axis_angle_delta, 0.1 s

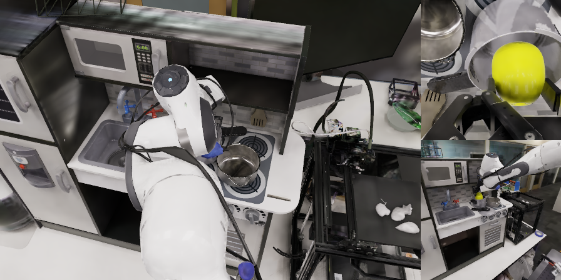R 752 99 628, 51 -5 -86, 11 99 1, 57. Camera 65 -31 1333, 67 10 -74, 15 -99 0

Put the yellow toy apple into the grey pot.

position: 0.0 0.0 -1.5; rotation: -0.69 -0.33 -0.64 0.3; gripper: 1.7
